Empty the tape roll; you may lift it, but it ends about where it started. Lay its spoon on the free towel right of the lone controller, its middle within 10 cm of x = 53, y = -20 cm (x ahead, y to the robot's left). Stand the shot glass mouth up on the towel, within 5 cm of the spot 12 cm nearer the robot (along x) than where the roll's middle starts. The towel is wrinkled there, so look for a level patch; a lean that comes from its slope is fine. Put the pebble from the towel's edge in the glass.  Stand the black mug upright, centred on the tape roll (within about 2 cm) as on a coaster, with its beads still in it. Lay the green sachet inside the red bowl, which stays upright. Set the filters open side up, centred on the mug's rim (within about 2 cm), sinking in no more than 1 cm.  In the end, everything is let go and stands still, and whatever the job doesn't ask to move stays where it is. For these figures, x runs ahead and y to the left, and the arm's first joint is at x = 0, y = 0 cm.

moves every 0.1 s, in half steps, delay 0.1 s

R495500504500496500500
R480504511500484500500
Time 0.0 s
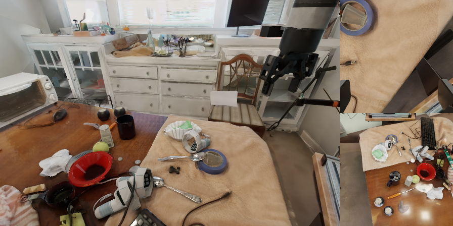C531 R573550356498600501595502530085

R458508522500464500500
R432516536501442498500
R405526544499422497500
R381538550499406497500
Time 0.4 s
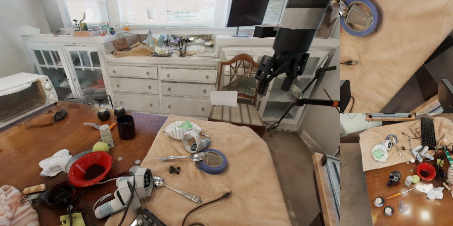C531 R567551359498600501589501545085

R363550552499394497500
R354560548499388497500
R353568542499390497500
R359570532499398497500
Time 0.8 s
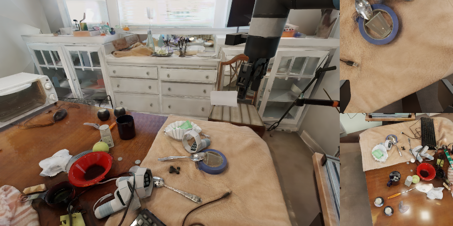C531 R551556366499600500562501578085

R378564523501412498500
R408552515501434498500
R439536507501456498500
R464524502500474500500
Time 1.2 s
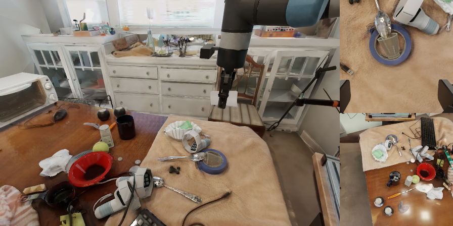C531 R537563368500600500532500595085

R481514499498486499500
R491508499498494499500
R496506499
R498504499
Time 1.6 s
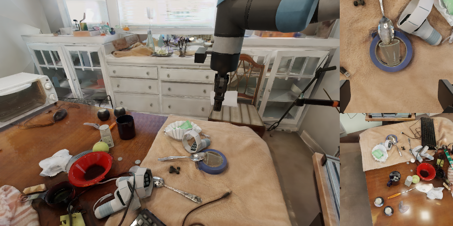C531 R535564369500600500527500596085

hold
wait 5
R485514504502498501500
R447556510502492501500
R398616515502484501500
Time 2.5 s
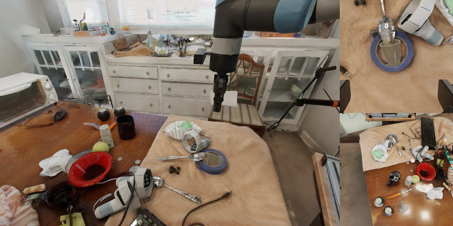C531 R534566369500600500526500597085

R353678513500476500500
R372658510500478500500
R363688499500476500500
R371694487500476500500
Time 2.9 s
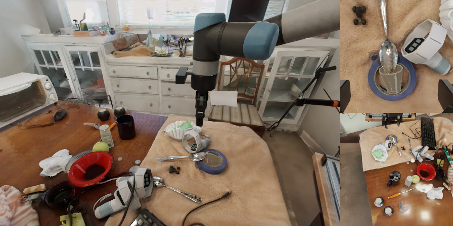C531 R521582370500600500519500598085

R390674483500480500500
R421630485500486500500
R452582489500490500500
R475544495
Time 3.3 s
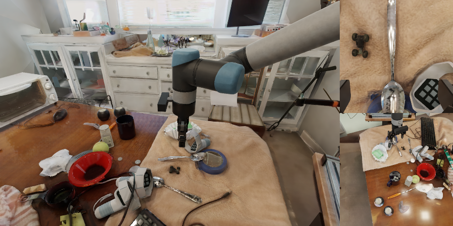C531 R508602369500600500511500599085

R487522498
R493510500
R497504501
hold
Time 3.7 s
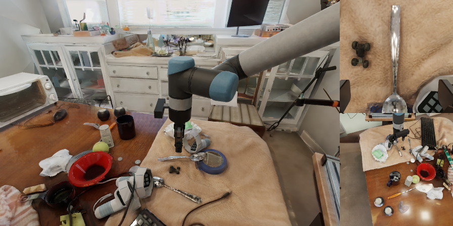C531 R505606368500600500509500600085

hold
hold
hold
R500508500500500500460
R500518500500500500460
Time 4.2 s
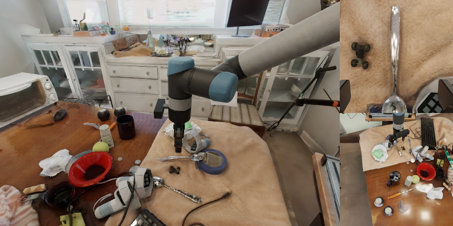C531 R505606368500600500509500600085

R500528500500500500460
R501536498
R501540498500502500460
R504542498500502500469
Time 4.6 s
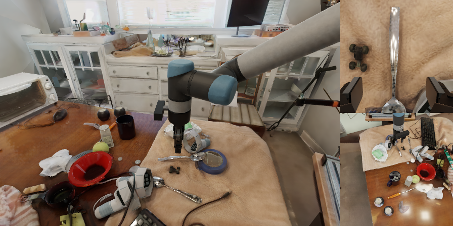C531 R505609369500600500508500600049

R504544498500502500483
R504544498500500500487
R504544498500500500492
R504544498
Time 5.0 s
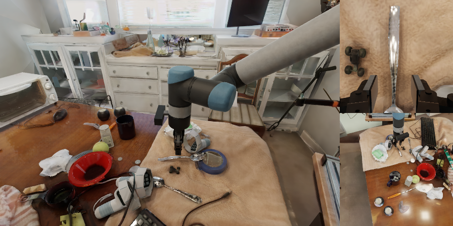C531 R505614368499600500509500600032

R504544498
R504544498
R501542498
R501540498
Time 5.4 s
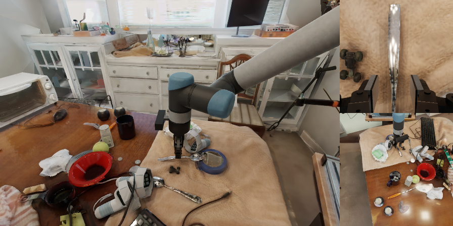C531 R505618368499600500509500600032

R501532498
R504526498
R504518498
R504512498
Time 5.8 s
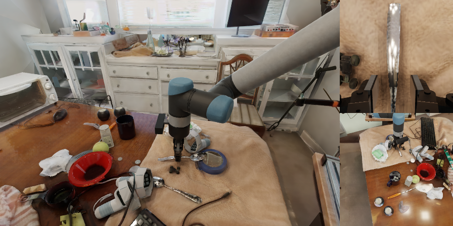C531 R505622369499600500509500600032

R504508498499500497468
R504506498499500497468
R504504498499500497468
hold
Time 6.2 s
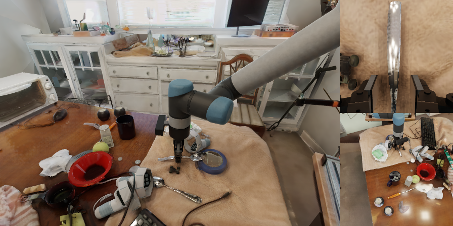C531 R505623368500600500509500600028

R500500500500500500476
R500500500500500500490
R499498502500500500491
R499498502500500500491
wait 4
R500492500
R500486500
R500466500
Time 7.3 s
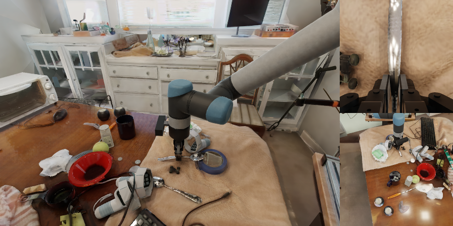C531 R505623368501600500509500600009

R500448500
R502410504
R504378508
R522358525
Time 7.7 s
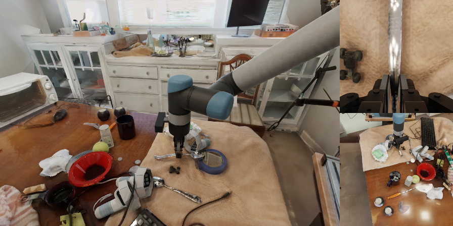C531 R506616368501600500509500600009

R537350542
R554350559
R567352572
R559382562
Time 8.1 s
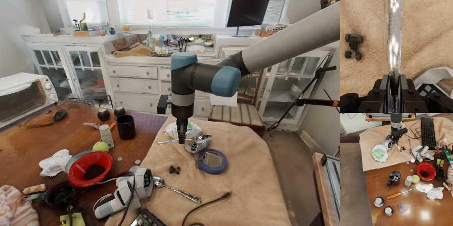C531 R510599373501600500508500600009

R547412549
R531442533
R518466520
R509480511
